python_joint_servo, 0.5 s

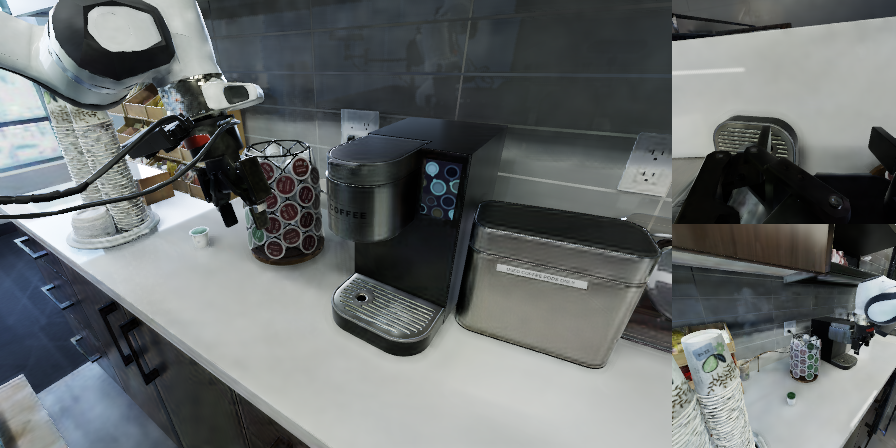R joints -10 -19 -2 -134 -18 120 -1, 449 -161 223, 3 -27 -96, 6 96 -27, 87. Camera 172 -549 463, 70 54 -47, 60 -80 -3
arm.servo_j([-0.183, -0.336, -0.040, -2.333, -0.321, 2.087, -0.021])
arm.gripper.move(0.087)

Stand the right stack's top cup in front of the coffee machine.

arm.servo_j([-0.128, -0.371, -0.066, -2.315, -0.149, 2.052, -0.206])
arm.gripper.move(0.073)
